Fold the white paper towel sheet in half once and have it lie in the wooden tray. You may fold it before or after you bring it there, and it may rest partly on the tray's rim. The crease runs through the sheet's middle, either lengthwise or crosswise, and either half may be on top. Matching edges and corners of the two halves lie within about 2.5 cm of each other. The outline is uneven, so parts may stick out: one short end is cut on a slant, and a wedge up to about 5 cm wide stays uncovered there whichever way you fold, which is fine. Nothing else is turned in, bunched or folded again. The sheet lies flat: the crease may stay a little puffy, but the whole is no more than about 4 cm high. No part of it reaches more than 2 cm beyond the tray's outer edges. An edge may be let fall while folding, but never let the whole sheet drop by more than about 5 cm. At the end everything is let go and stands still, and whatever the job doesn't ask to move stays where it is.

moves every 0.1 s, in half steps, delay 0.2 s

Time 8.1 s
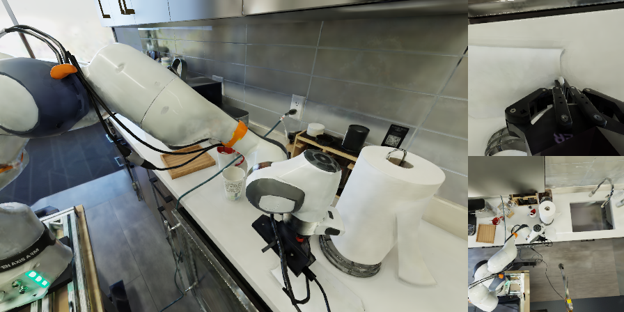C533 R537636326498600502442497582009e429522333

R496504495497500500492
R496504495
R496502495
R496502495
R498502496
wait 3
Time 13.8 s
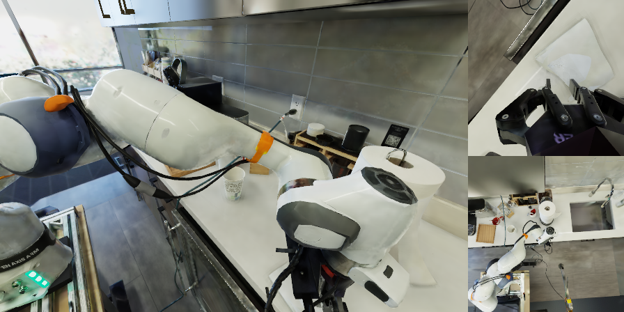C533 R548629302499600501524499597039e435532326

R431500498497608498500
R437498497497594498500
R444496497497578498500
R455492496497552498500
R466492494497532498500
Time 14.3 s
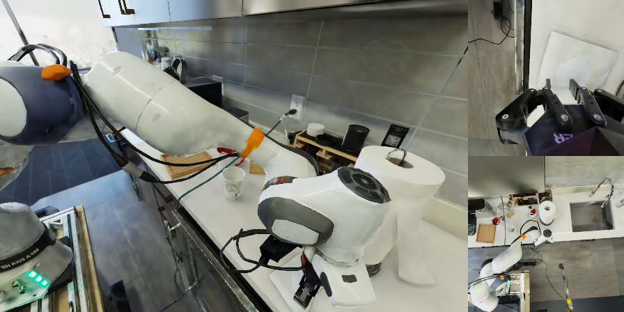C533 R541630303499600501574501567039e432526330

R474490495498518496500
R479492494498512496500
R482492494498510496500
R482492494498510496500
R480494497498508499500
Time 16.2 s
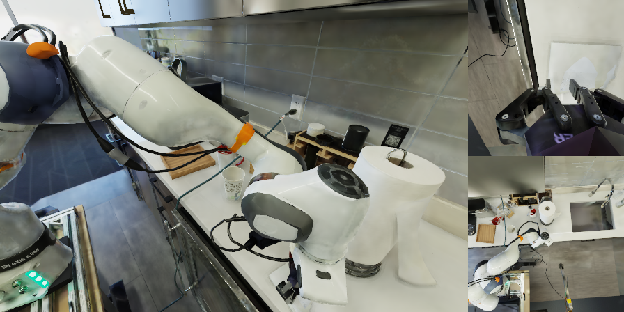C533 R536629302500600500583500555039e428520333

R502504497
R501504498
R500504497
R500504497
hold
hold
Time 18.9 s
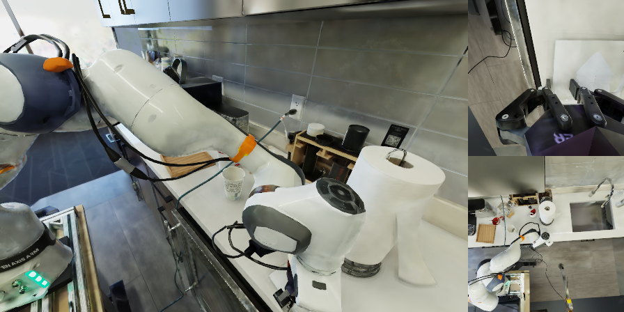C533 R535636300498600498585503552039e430523333

R502514507504502495472
R501514506504502495482
R500514507504502495479
R500514507502502497485
R498514509504502498492
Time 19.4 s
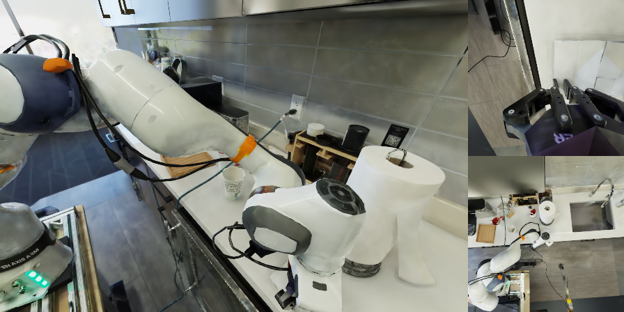C533 R536636300499600498585502552009e430523333

R498512509504502498492
R498512509504502498492
R498510506
R498510506
R498508506
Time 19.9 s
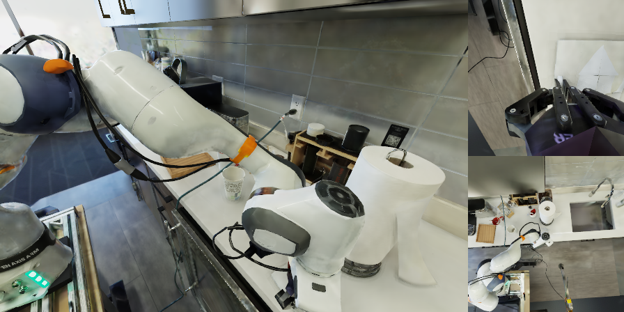C533 R536636300499600499586501551009e430523333

R498508506
R498508506
R498508506
R498508506
R498500509
R500490510
R501462518
R502436524
R501394538
R497358550
R484328563
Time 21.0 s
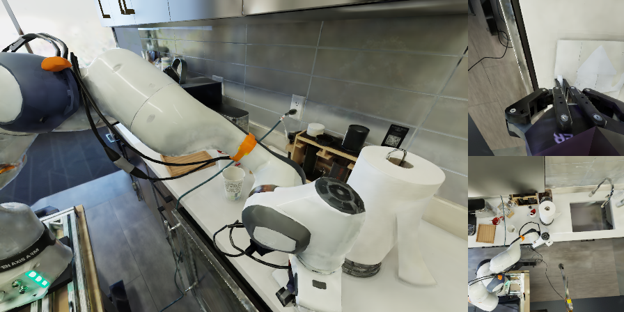C533 R537634302500600500586500551009e429522333

R472312569
R455314582
R441324591
R425342601
R410356607496500505492
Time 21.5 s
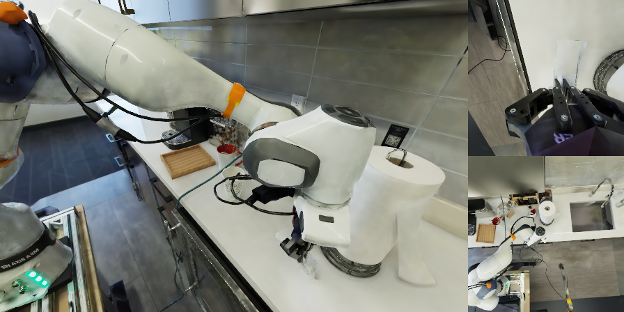C533 R537603317502600501585498552009e420510336

R398370613496500505492
R390378614
R380388617
R376396616499500504492
R367414617
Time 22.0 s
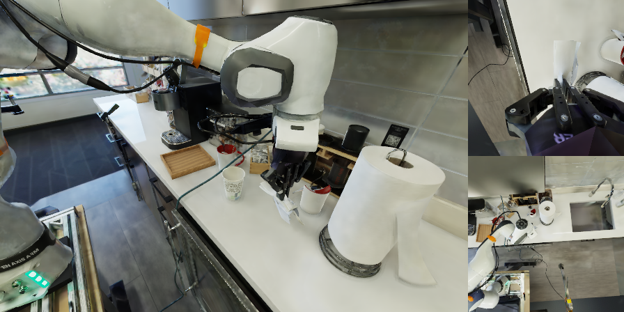C533 R525580342502600500585498553009e405497339

R362430618
R353450616
R348466616
R344482612
R342492611
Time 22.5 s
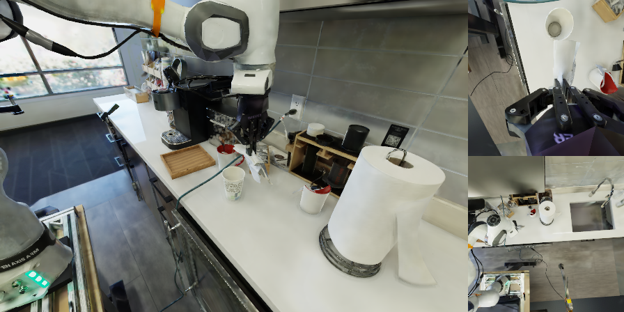C533 R508568366502600500585498553009e390489338

R344498608
R347502607
R353506606
R358508606
R364510608
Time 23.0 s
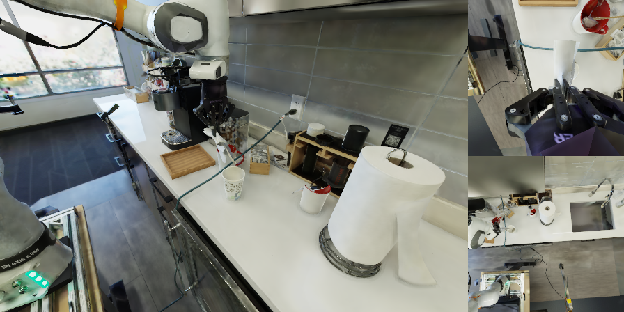C533 R481568391499600500585501553009e378484334

R373512609
R388520610
R401528613
R426542612
R450556615
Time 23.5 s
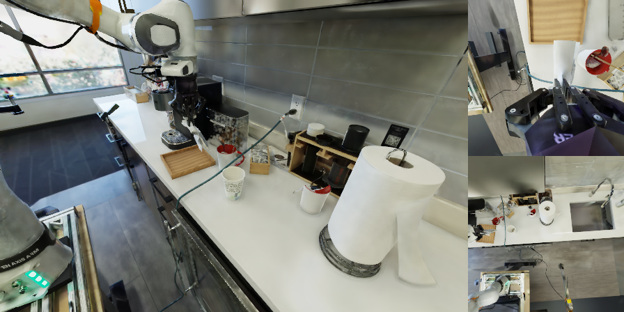C533 R454571419499600500584500553009e372483336

R481572614
R504580616
R523582611
R534578607
R537566594
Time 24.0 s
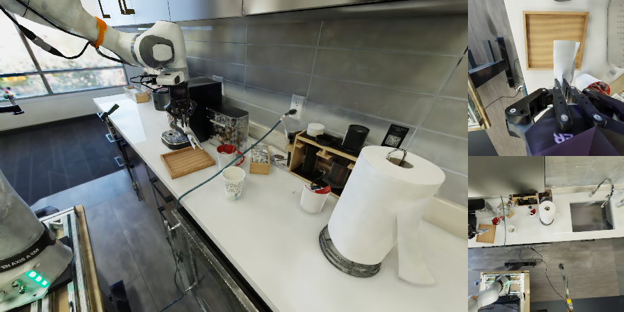C533 R446585439501600500584499554009e376486346

R534554581
R527534561
R520518546
R512502530
R508492519
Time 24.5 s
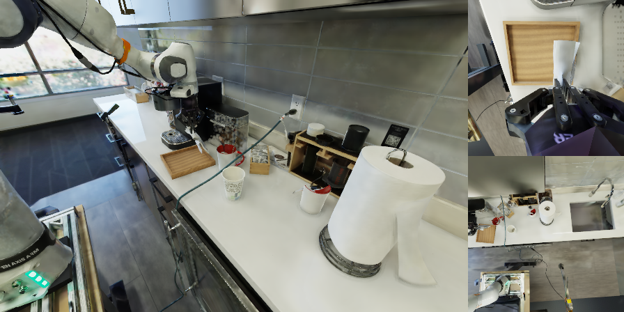C533 R451597452500600499585500553009e384493359

R505488514
R503488510
R501490506
R500496500
R500500497
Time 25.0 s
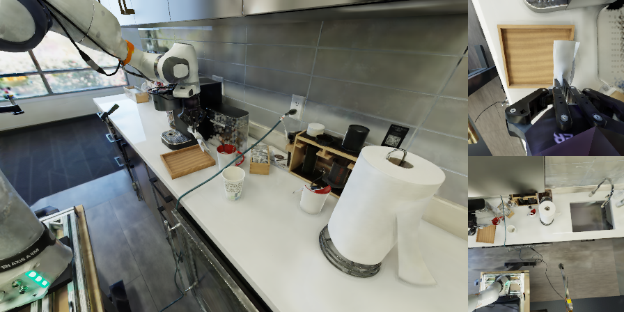C533 R452596455501600501585499553009e385494361

R499502494
R499502494
R498500496
R497498498
hold
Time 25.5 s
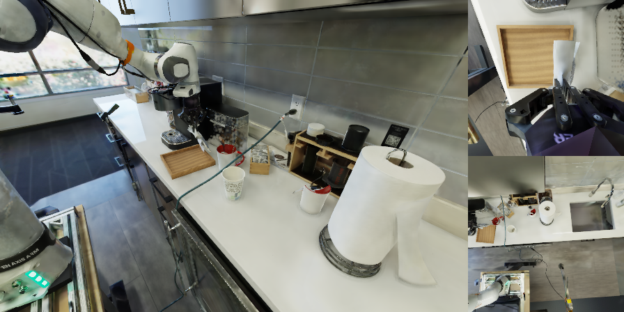C533 R452596454501600500585499553009e385494361

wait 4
R496504499
R490508500
R475518493500498500492
R461526488
R441530475
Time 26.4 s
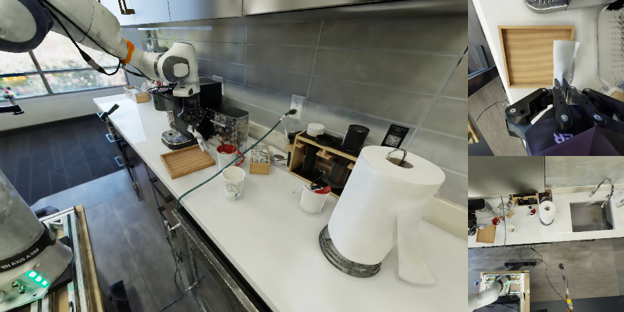C533 R451596455500600499585500553009e385494361

R430530464
R424532454
R422534448505498496492
R426550446505498496492
R432564448506498495492
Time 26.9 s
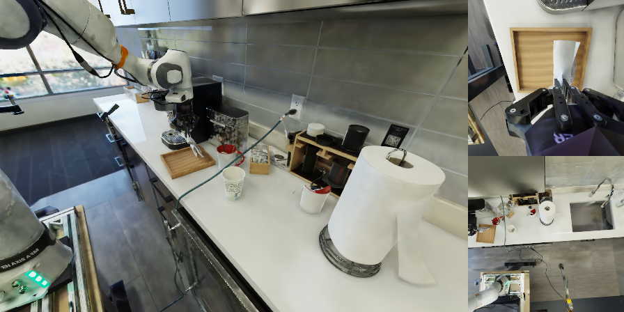C533 R441603451498600497585503553009e382493359

R444580455506500495492
R454590462506500495492
R465590470506500495492
R473590479505500496492
R480582487504498495492
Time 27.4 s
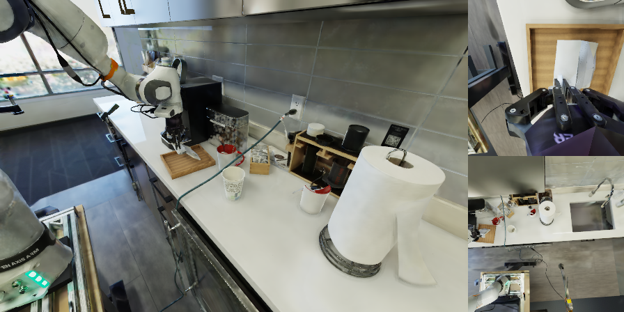C533 R431616444498600497584503553009e380491357

R485574493504498495492
R490556497504498495492
R493540500506498495492
R496522502506498495492
R496510502506498495492
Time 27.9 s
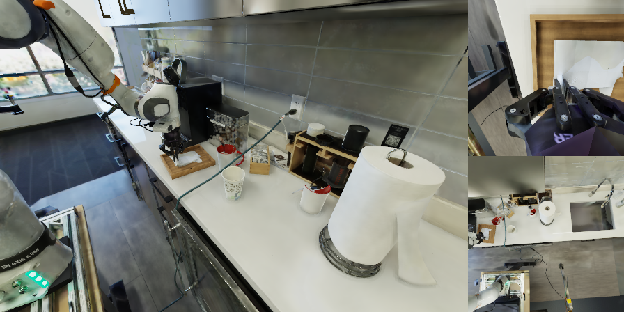C533 R428630441498600497585503553009e382493361

R497504500504498495518
R497502500504498495518
R497502500504498495517
R497502500504498495507
R496502499
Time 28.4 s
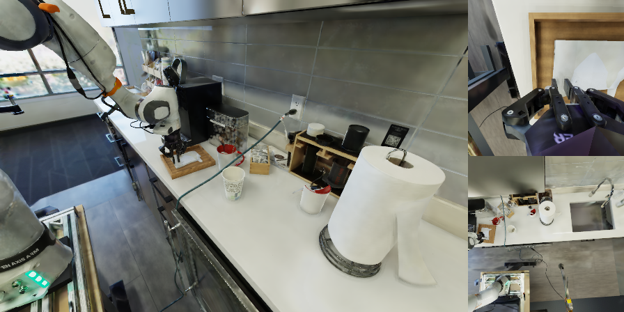C533 R428631441498600498585503553023e382494362

R498500496
R499498494
R501496496
R502494497
R502494497
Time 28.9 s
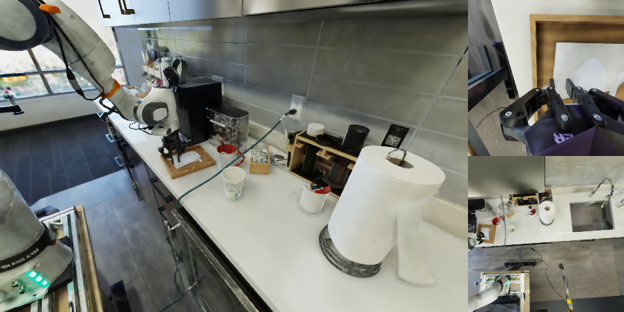C533 R428632442500600499584500554026e382494362

R501494498
hold
hold
hold
hold
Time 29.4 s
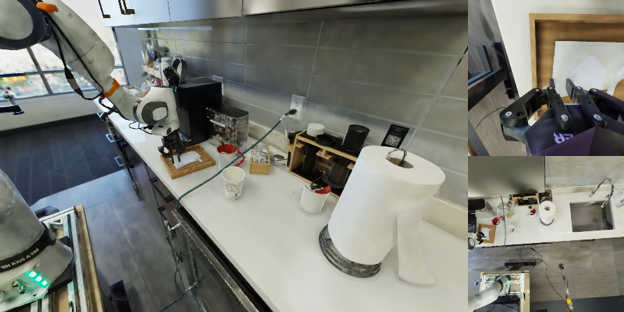C533 R428631441500600500584500554026e382493361

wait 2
R500492500
R500484500
R500454500500500500506
R498428499499500502506
R498392496499500502531
R496368495499500502527
R497362498499500502540
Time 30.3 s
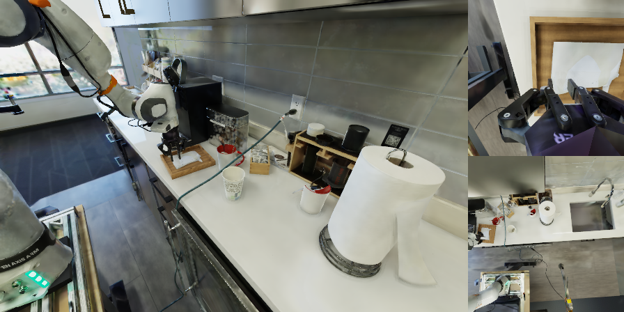C533 R428626442501600500584499554034e380491358

R495366496498500503536
R494400498498500503534
R496430499498500503524
R496466502498500503515
R496488502496500505505
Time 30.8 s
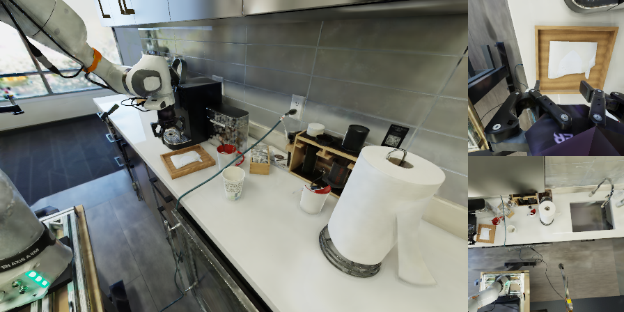C533 R428603441502600501584498554078e374486347

R498498503
R499500504
R500500507
R500500507
R498500509
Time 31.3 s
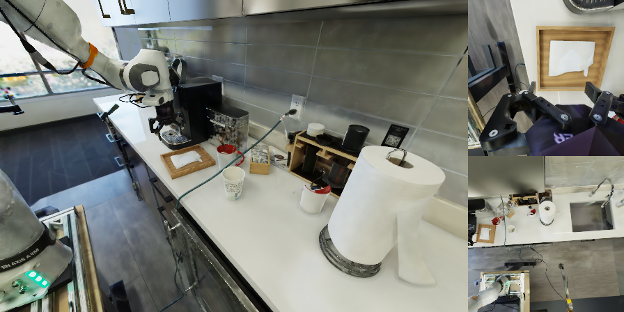C533 R428600440502600500584498554088e373485346

R500502510
R500504507
R499504504
hold
hold
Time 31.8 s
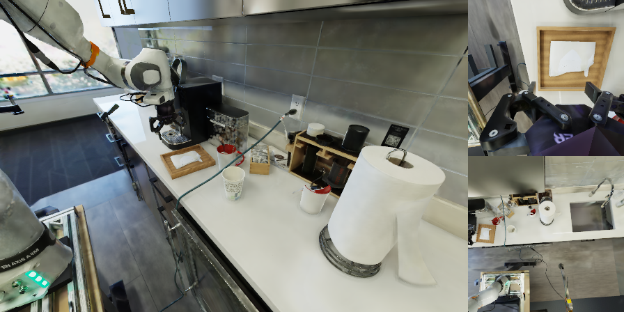C533 R428600441501600499584500554088e373486346

hold
hold
hold
hold
hold
hold
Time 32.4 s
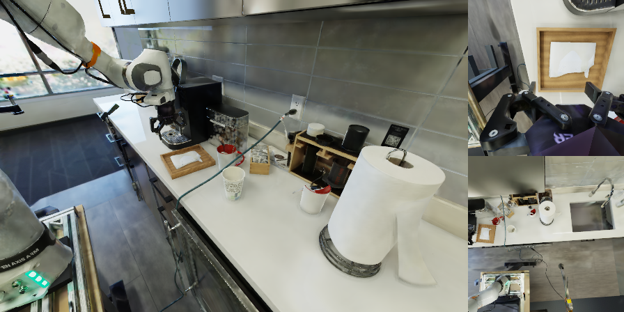C533 R428600442500600499584501554088e374486347

hold
hold
hold
hold
hold
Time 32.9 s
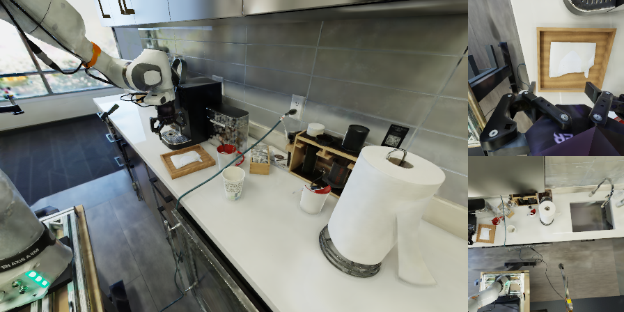C533 R428600442500600499584501554088e374486347

hold
hold
hold
hold
hold
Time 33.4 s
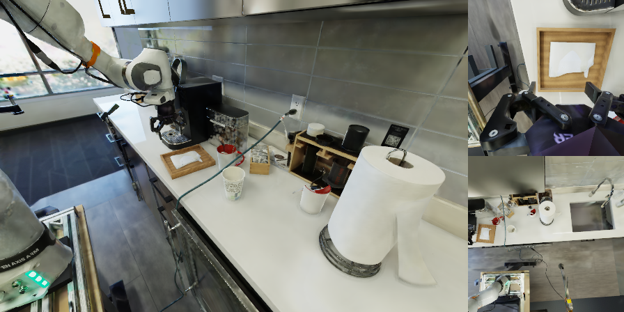C533 R428600442500600499584500554088e373486347

done
